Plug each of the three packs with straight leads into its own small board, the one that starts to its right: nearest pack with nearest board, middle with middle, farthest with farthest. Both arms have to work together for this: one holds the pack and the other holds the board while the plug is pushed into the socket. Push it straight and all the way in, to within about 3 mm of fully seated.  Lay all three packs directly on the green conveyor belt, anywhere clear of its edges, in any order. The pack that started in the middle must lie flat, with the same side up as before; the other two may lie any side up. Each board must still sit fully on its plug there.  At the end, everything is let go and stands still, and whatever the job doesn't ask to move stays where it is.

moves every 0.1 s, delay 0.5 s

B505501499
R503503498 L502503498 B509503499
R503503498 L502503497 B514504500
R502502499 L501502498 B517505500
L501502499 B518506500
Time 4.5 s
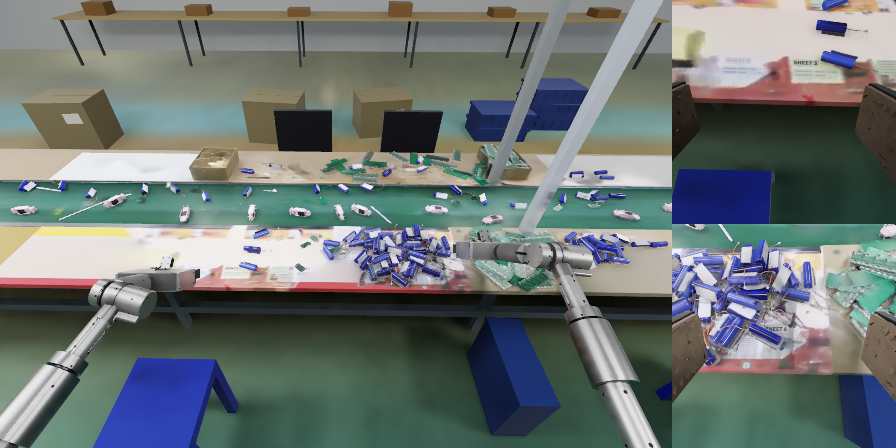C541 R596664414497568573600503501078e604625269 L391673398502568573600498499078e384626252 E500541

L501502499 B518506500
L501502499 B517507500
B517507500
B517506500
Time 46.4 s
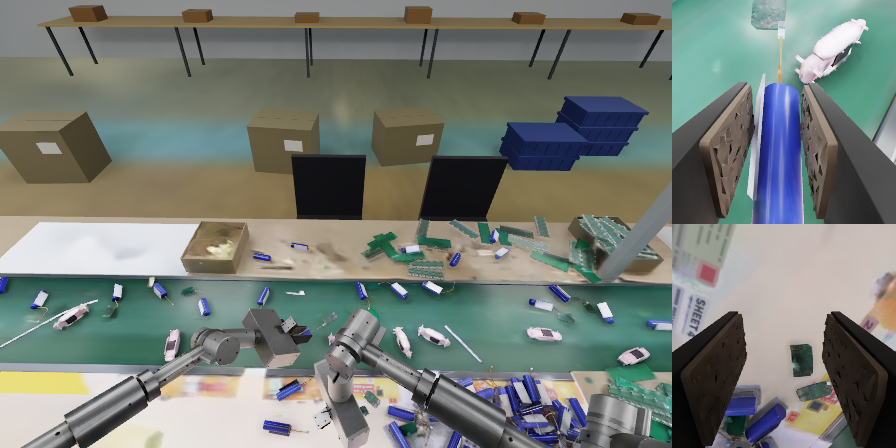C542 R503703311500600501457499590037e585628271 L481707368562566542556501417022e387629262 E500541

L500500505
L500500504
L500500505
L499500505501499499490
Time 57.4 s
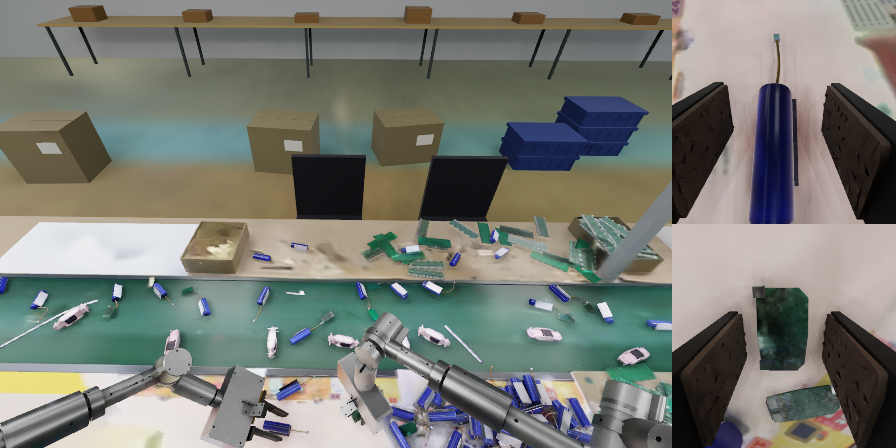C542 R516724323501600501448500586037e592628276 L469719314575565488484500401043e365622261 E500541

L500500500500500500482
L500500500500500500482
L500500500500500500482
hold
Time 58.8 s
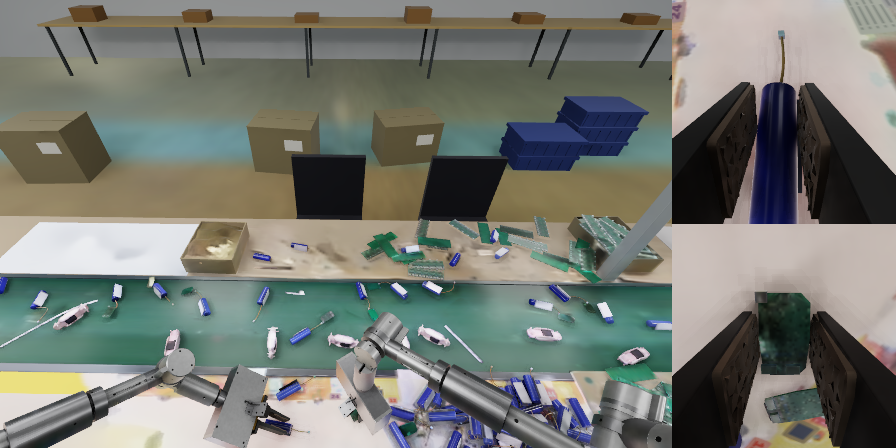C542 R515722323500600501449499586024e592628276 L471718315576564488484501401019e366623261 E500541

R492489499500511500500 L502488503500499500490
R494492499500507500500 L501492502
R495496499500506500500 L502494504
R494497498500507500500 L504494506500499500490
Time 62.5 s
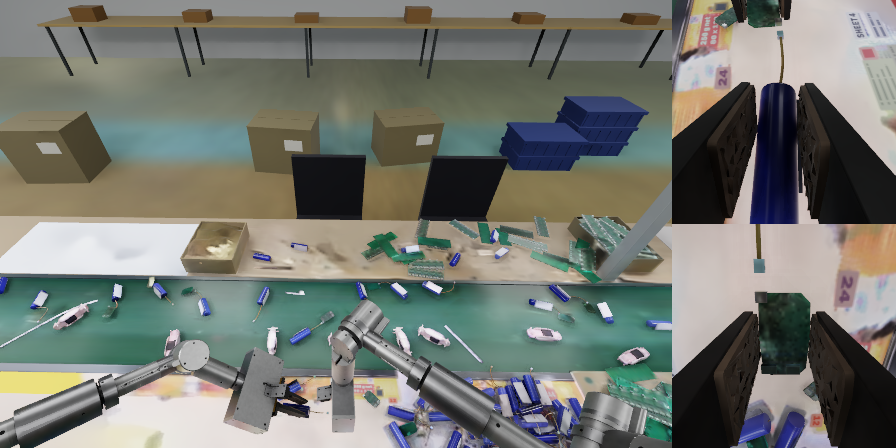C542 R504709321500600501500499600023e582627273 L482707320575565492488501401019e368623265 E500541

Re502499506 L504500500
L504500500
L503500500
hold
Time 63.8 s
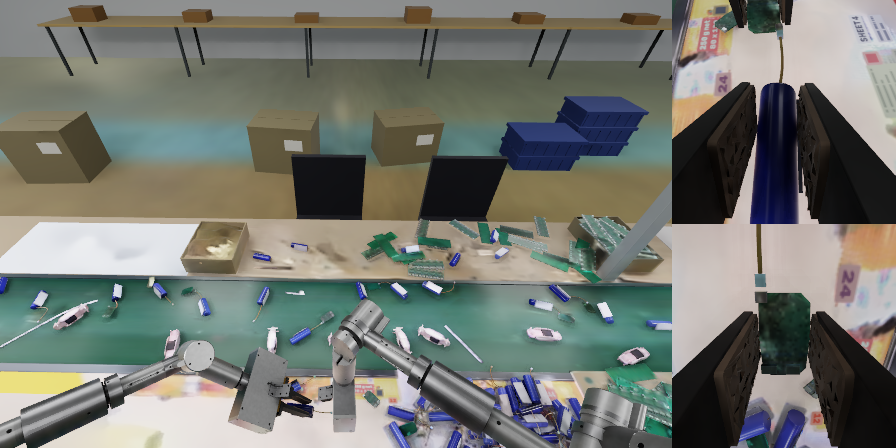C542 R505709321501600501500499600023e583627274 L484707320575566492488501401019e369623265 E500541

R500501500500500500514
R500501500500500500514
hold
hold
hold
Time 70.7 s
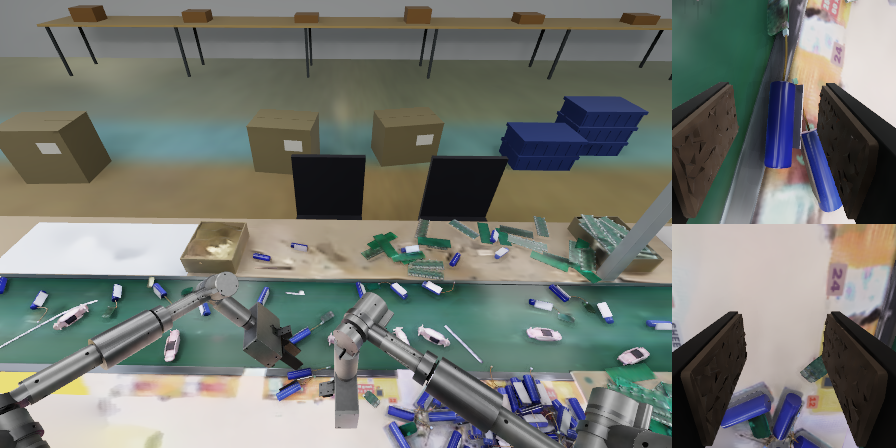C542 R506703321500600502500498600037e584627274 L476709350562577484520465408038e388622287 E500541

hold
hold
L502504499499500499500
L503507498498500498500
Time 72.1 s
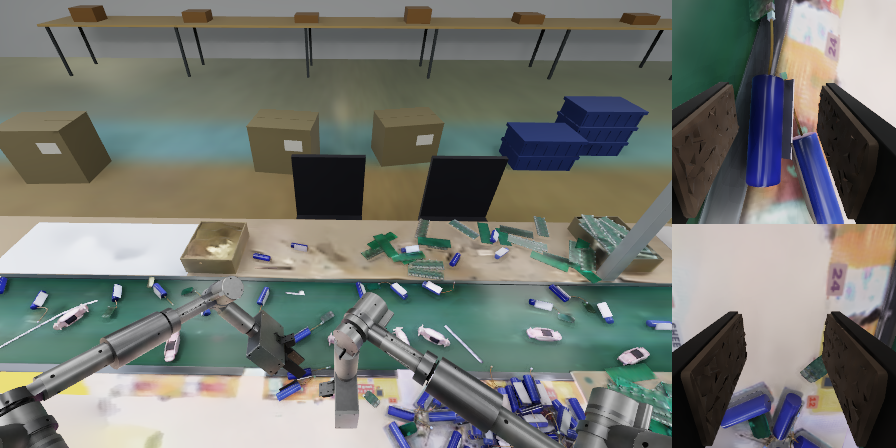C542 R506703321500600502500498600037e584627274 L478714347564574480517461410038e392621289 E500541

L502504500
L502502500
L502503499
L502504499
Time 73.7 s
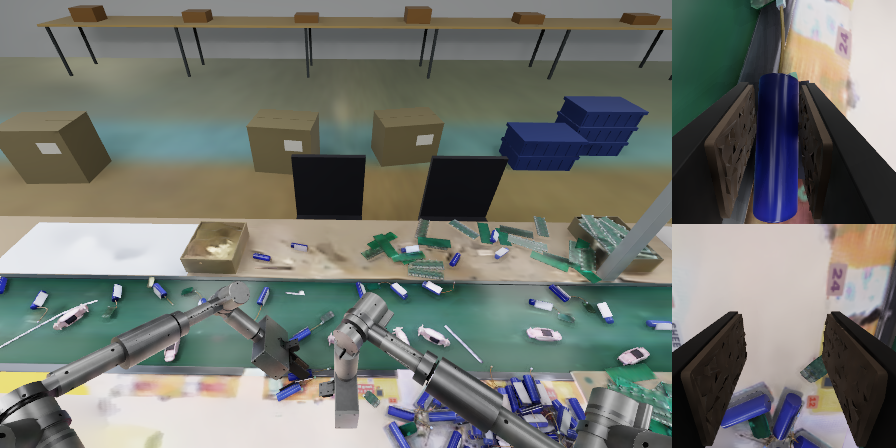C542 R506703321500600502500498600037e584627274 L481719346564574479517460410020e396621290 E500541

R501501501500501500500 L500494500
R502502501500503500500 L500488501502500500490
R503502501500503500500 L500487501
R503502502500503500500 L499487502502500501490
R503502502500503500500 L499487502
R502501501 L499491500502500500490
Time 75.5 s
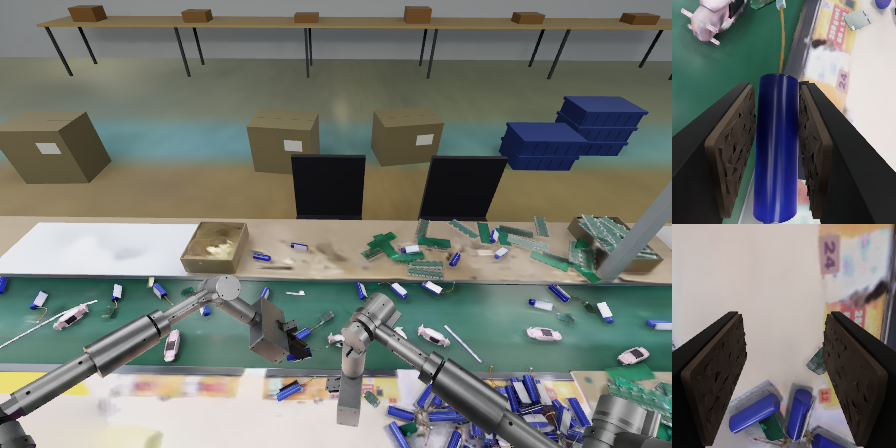C542 R509706323500600501515499599037e586628272 L480704354563577494523474406020e387623283 E500541

R503502502500504500500 L497501512504496501490
R504502502500504500500 L497501511504496501490
R504503502500504500500 L497501513504495502490
R504503502500504500500 L497501514504495503490
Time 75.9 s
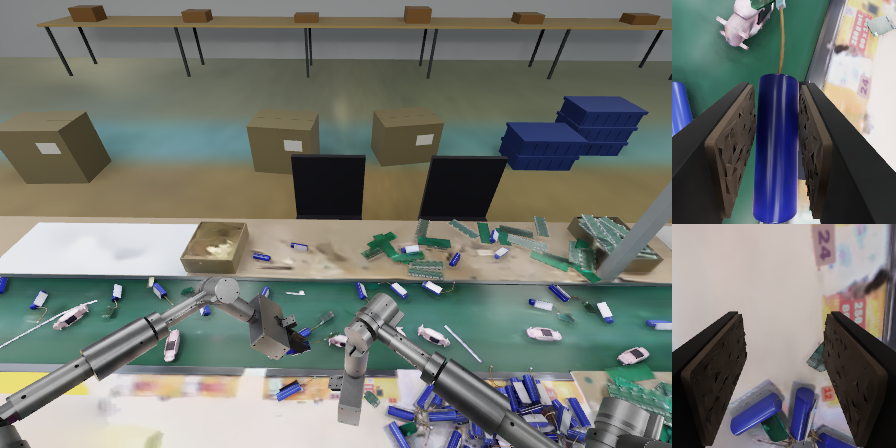C542 R511707324500600501521499598037e586628272 L479704359562579502529479407020e386623282 E500541

R504503502500504500500 L497501513504496502490
R504503502500505500500 L497501513504496502490
R503502502500504500500 L497501512504496502490
R504502502500504500500 L498501512504496502490
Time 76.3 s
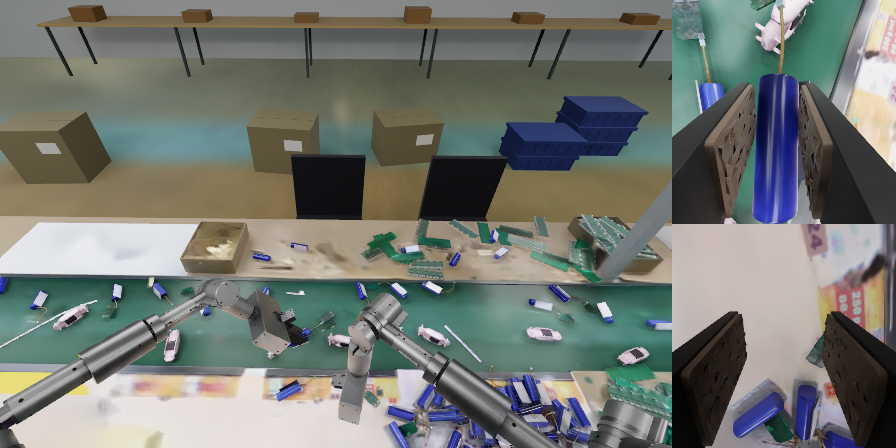C542 R512708325500600501527499596037e586628271 L477704365559580511536486408020e385624281 E500541

R504503503500505500500 L497501513503495502490
R504503503500504500500 L497501514504495503490
R504503502500504500500 L497501514504496503490
R504503502500505500500 L498501513504496502490
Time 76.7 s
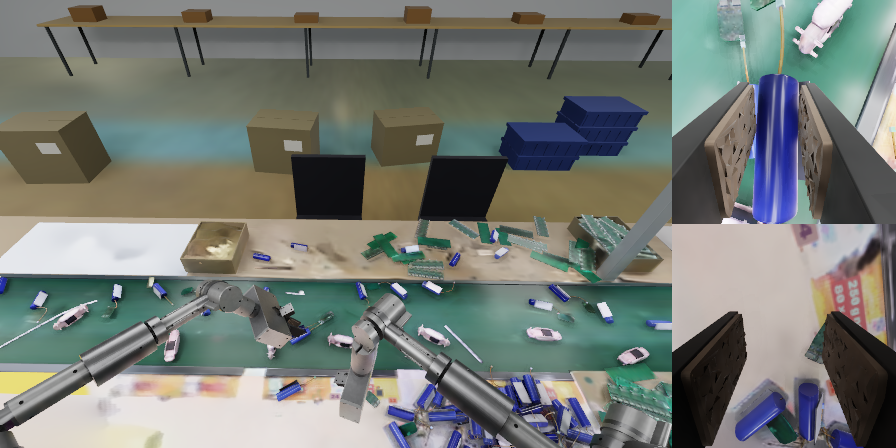C542 R514709325500600501534499594037e587628270 L476704371556581520542493410020e386624281 E500541

R503503502500504500500 L498501511503496502490
R503503502500504500500 L498501511503496502490
R504503502500504500500 L497500514504496503490
R504503502500504500500 L497501514504495503490
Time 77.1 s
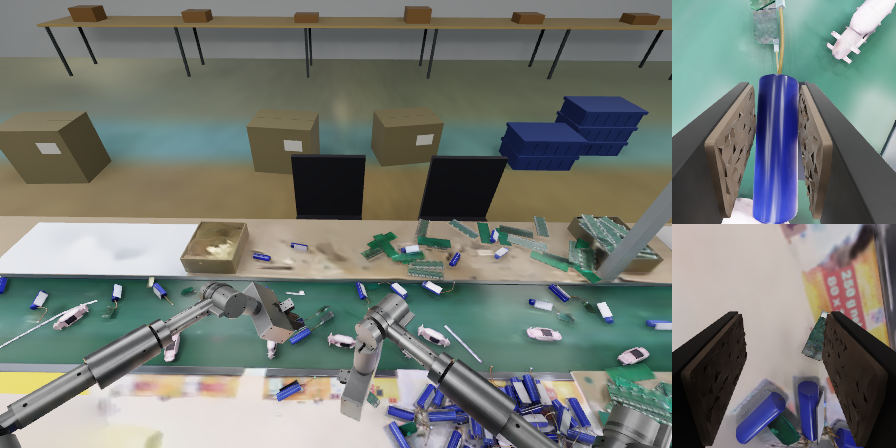C542 R515710326500600501540499592037e587628270 L474705376551582528549499413020e387624280 E500541

R504502502500505500500 L498501514504495503490
R504502502500505500500 L498500513504496503490
R504503502500504500500 L498500512503497502490
R504503503500504500500 L498505510503497502490
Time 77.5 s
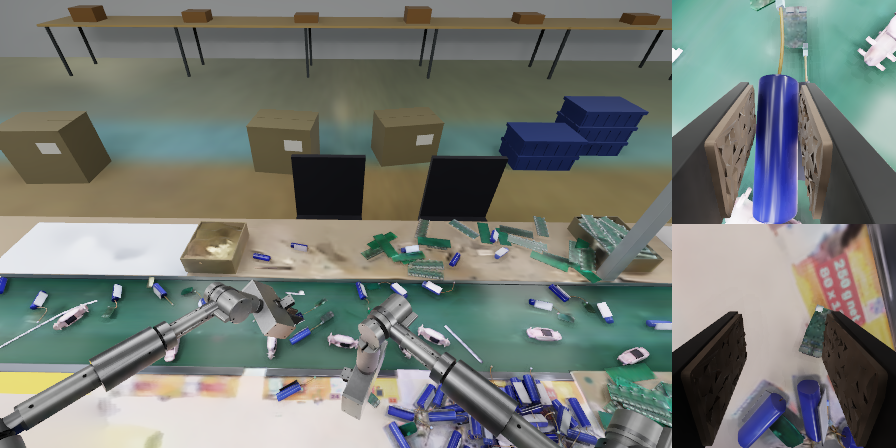C542 R517711327500600501546499589037e587629269 L473705382546582535554506416020e389625280 E500541

R504503503500505500500 L498508510503496503490
R504503502500505500500 L499508509503497503490
R504503502500504500500 L499507509504497503490
R504503502500504500500 L499507508503497503490
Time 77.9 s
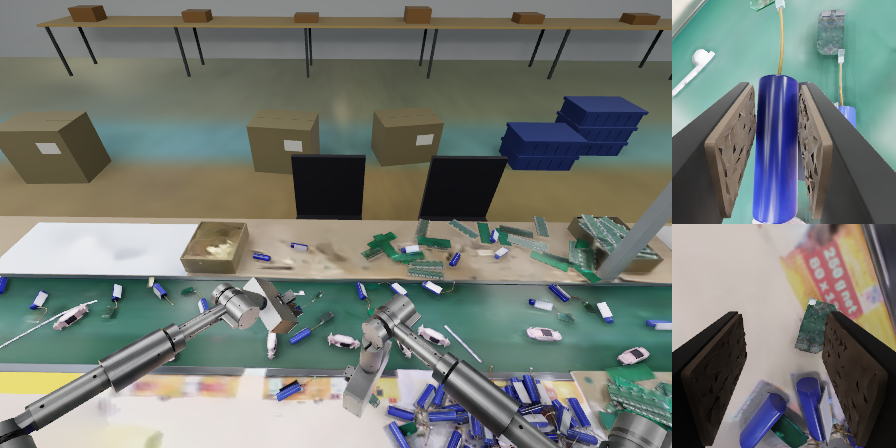C542 R519712328500600501552500585037e588629268 L472706387540581543559513420020e392625280 E500541

R503502502500503500500 L500506506502498502490
R503502501500503500500 L500506504
R502502501500503500500 L500507501501500501490
R502502501500502500500 L500507500
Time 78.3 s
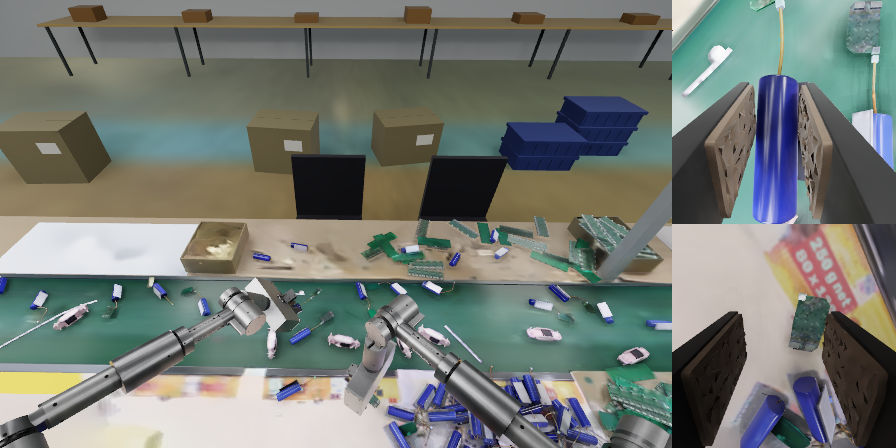C542 R520713329500600501558500582037e588629268 L471709391534581548563519424020e396625281 E500541

R502501502500502500500 L501506500501500501490
R502501501500502500500 L501505500
R502501501500502500500 L501505500
R502501501500502500500 L500505501501500500490
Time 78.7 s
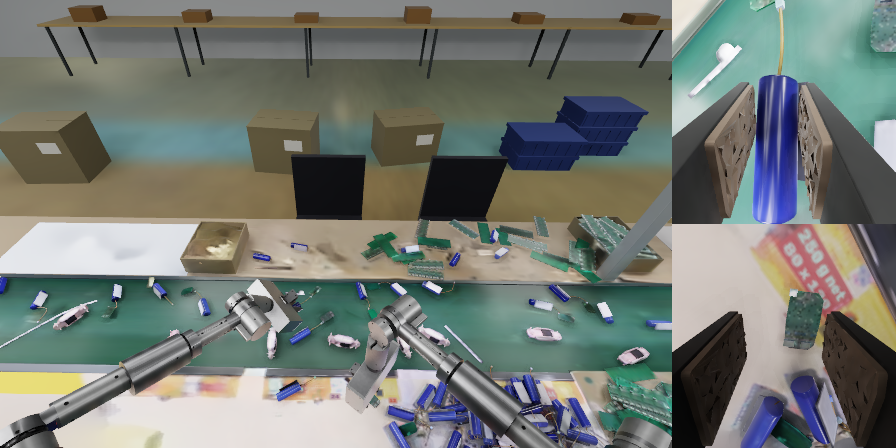C542 R522714330500600501562500578037e588629268 L470712394530580552564523427020e399625281 E500541

R501501501500502500500 L500505500
R501501501 L500504500501500501490
R502501501500502500500 L500504500
R501501501 L501504500
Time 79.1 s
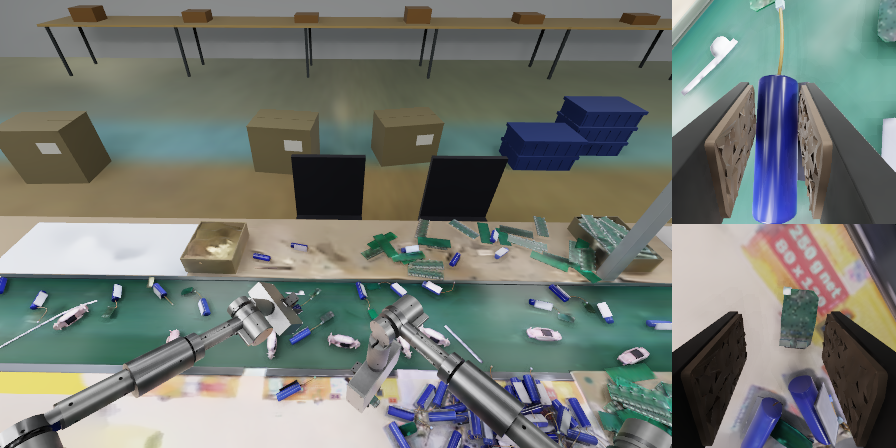C542 R522715330500600500564500576037e588629267 L470714394529580552564524427020e400625281 E500541

R501501501500501500500 L500504500
R502502501500502500500 L500504500
R502502501500503500500 L501504500
R502502501500503499500 L501504500
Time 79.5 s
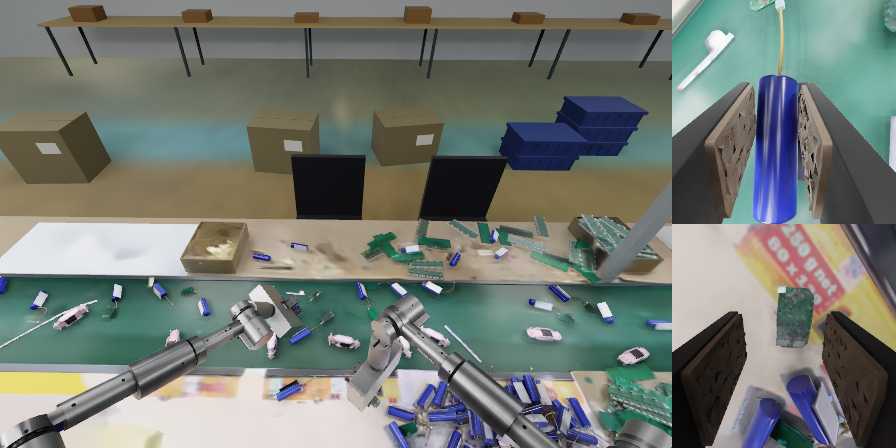C542 R523715331500600500567500575037e588629267 L470716394529579554564526427020e401625281 E500541

R502501501 L500504500
L500503500
hold
hold
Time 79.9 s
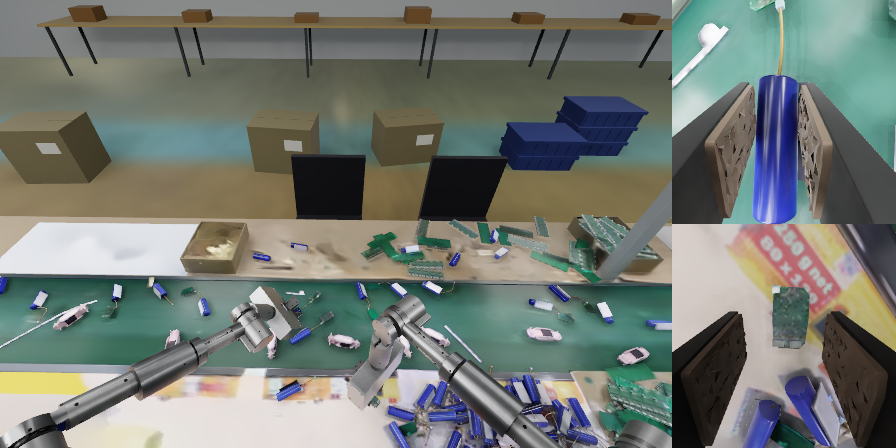C542 R524716331500600500569500573037e588629267 L470718393529579554564526427020e402625281 E500541

hold
hold
L500500501500500500517
L500500501500500500517
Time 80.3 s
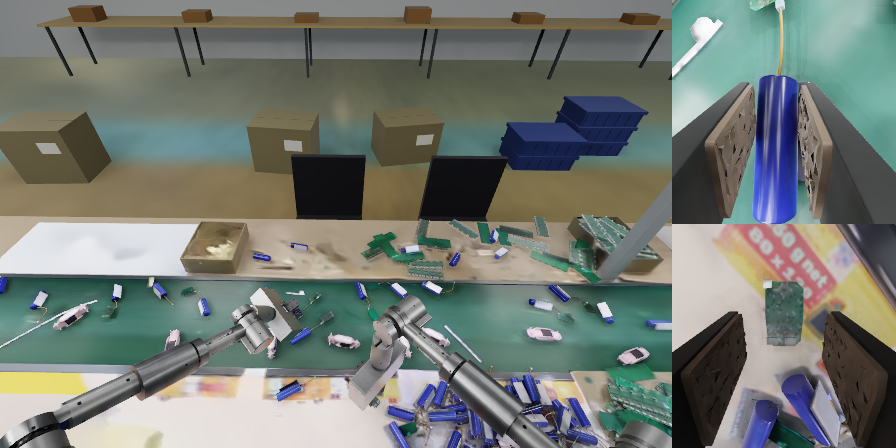C542 R525716331501600500570499571037e588629267 L470720393529580553564526427020e402625282 E500541

L500500500500500500509
hold
hold
hold
L500494499
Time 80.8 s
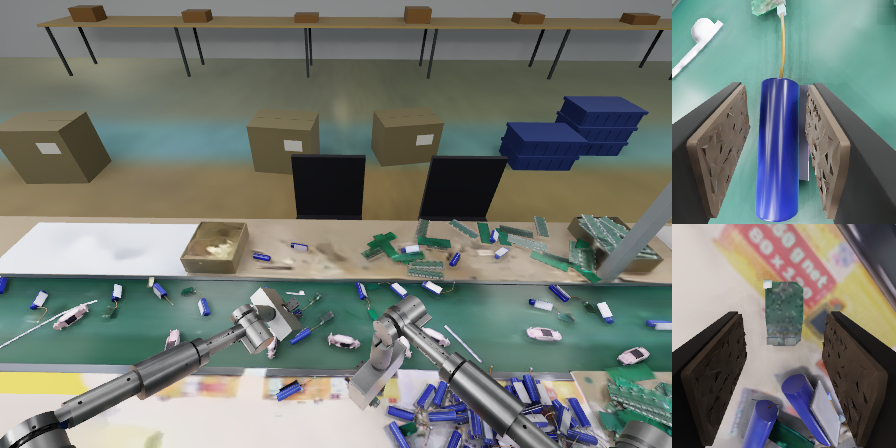C542 R525716331501600500570499571037e588629267 L470719394529579554563526427032e403625282 E500541

L500488498
L499487497500500499500
L498489497
L497489497499501497500
L498487498499501495500
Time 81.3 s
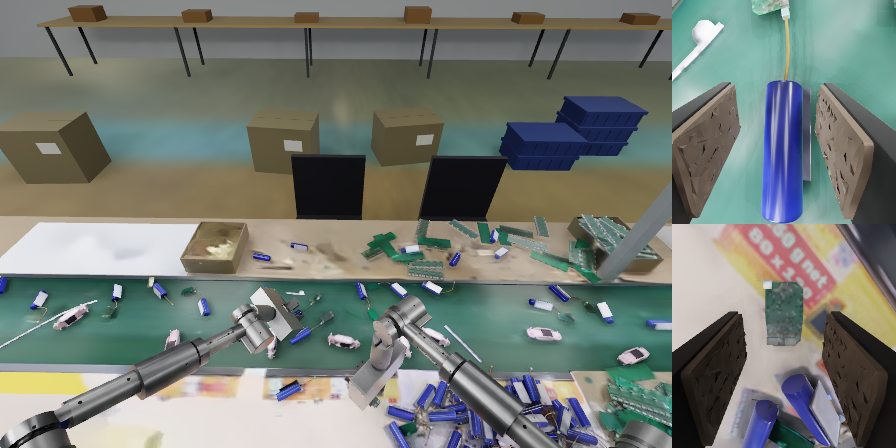C542 R525716331501600500570499571037e588629267 L471719394529579554564526427036e402625282 E500541

L497487498499500494500
L496488498499501494500
L497491499499501496500
L497490499499500496500
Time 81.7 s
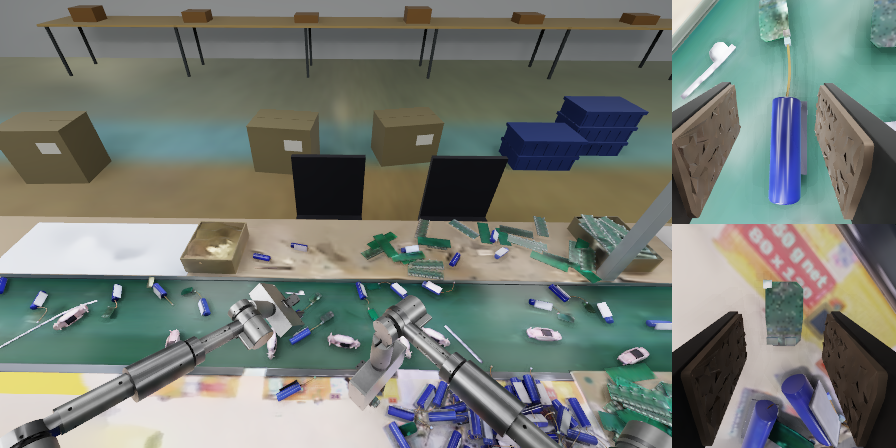C542 R525716331501600500570499571037e588629267 L471713393531579554564525427036e400625279 E500541

L498487498499500494500
L497487498499500493500
L497491499499500495500
L498497500
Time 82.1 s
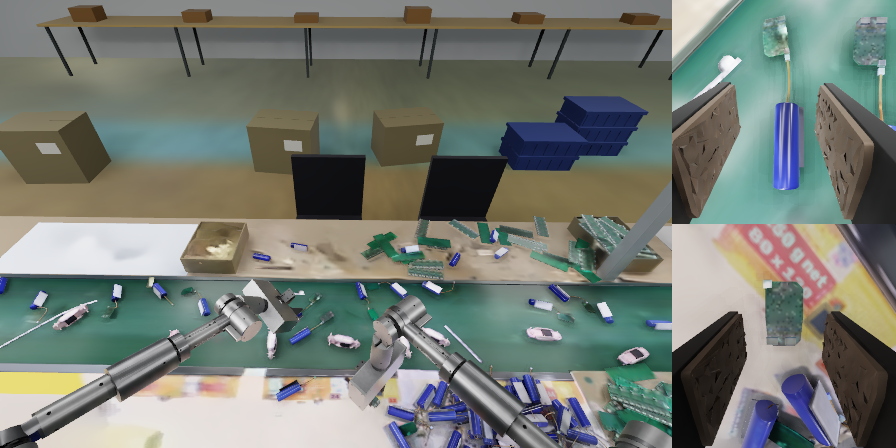C542 R525716331501600500570499571037e588629267 L470707392538577552564518426036e394626278 E500541

hold
hold
hold
L499505489500502499500e494502492
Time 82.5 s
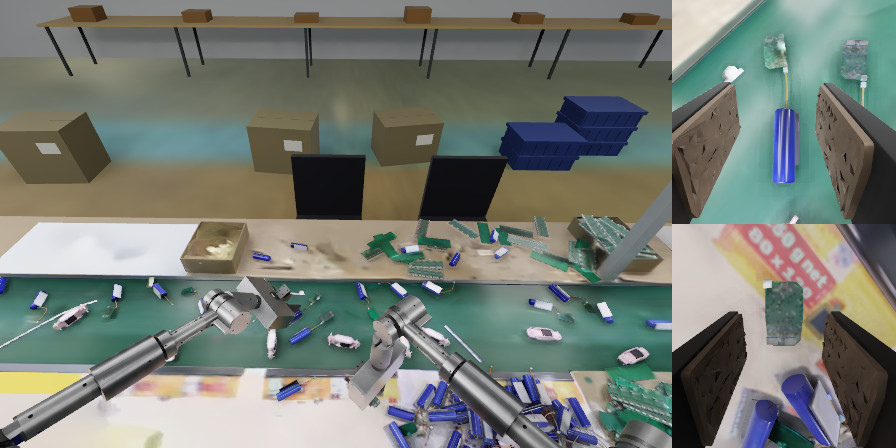C542 R525716331501600500570499571037e588629267 L470702391544574550565512425036e390626277 E500541

L499515459500506497500e483505471
L499524423500510494500e471506447
L500525397499511492500e465502431
L501519389498508491500e466496426
L502510404498505491500e473491436
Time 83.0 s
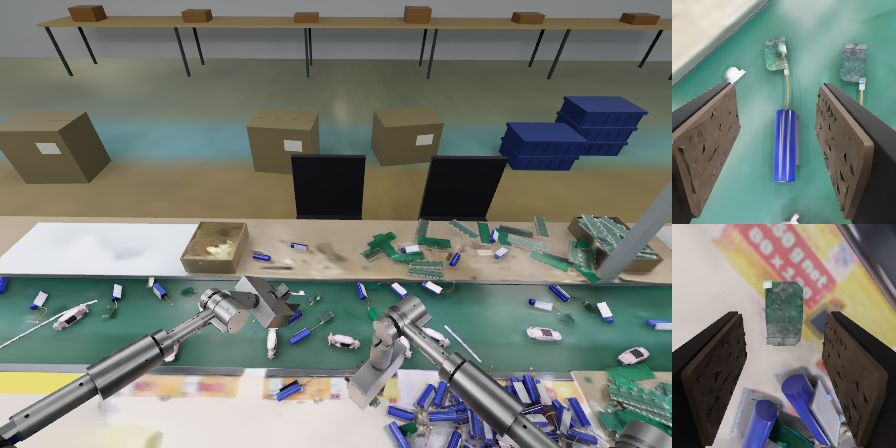C542 R525716331501600500571499571037e588629267 L469702391546573550565511425036e387626275 E500541

L501504436498503494500e483492457
L499503474e493496483
L499501495
hold
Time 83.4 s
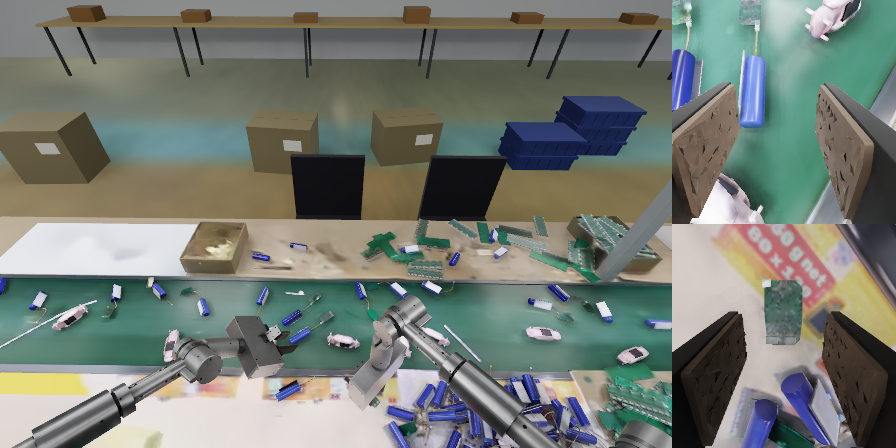C542 R525716331501600500570499571037e588629267 L470709358559568543554506416036e377627255 E500541

hold
hold
R500504501 L502503502500501500507
R499507501 L503506503500501500507
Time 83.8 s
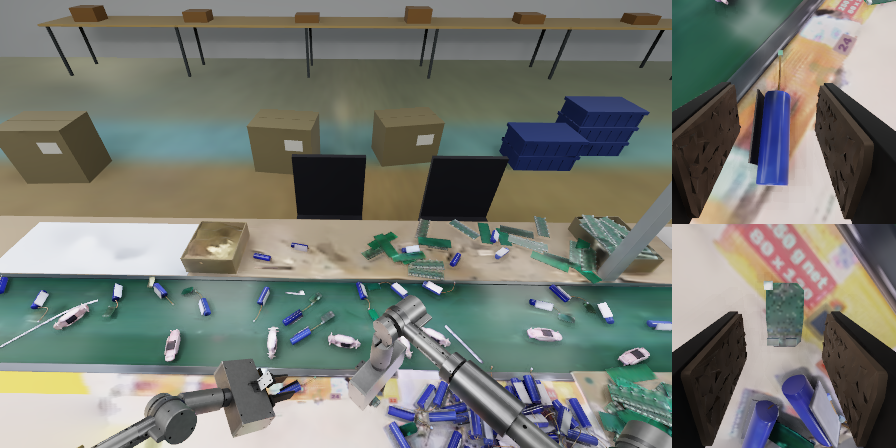C542 R525716331501600500570499571037e588629267 L471711335566564539550501414036e370624239 E500541

R499507501500501500500 L504506504
R499506501 L504506503500501500500
R500506501 L503505502
R499505500 L503505502500502500500
R499504500 L502504502
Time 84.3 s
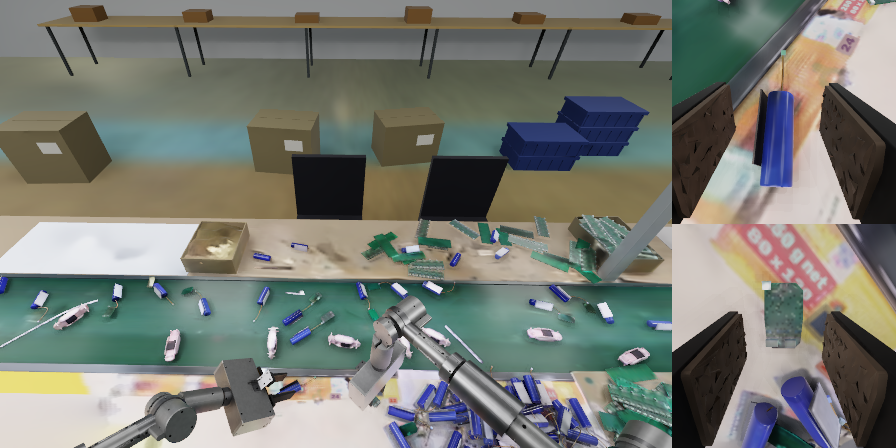C542 R525717332501600500571499571037e588629267 L471712336566564539550501414042e370625241 E500541

R500504500 L502503503
R500503500 L502503501
R499503500 L502504501
R499504500 L502504501
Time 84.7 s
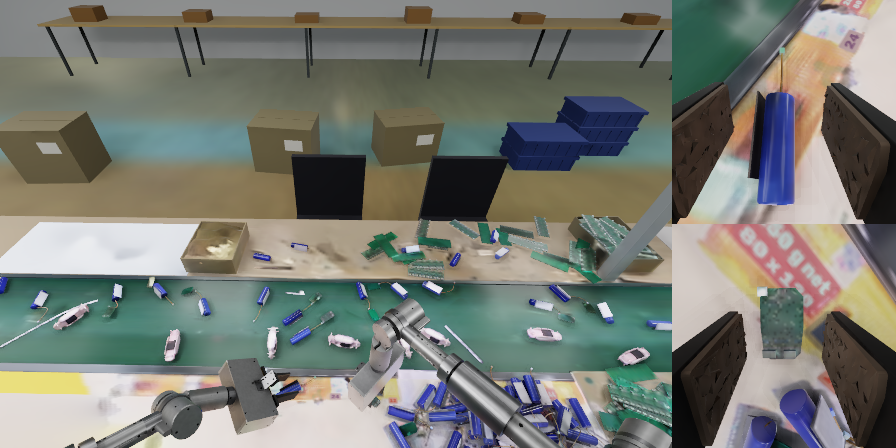C542 R525720332501600500571499570037e588629268 L473715337567564538549500413043e370625244 E500541

R500504500 L502503502
R500503501 L502504501
R500502500 L502504501
R500502500 L502503501
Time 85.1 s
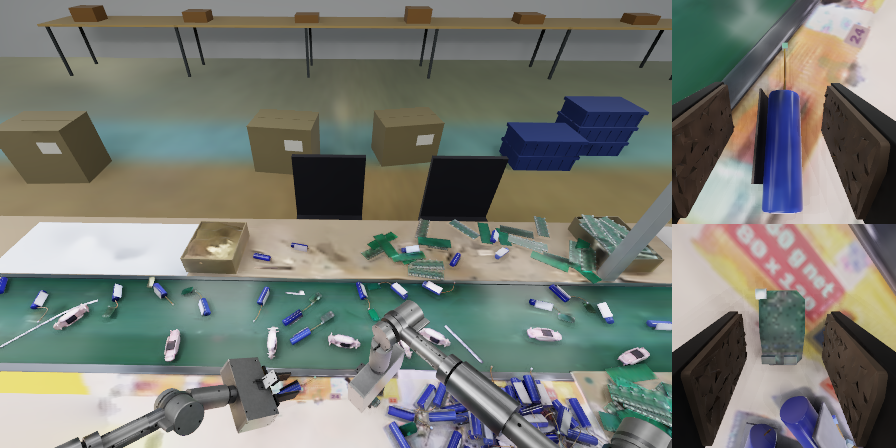C542 R525722332501600500571499570037e587629268 L473716337567564537548501412043e370625247 E500541

L502503501
R500502500 L503504501
L502504501
R499501500500500501486 L501501501500500500460
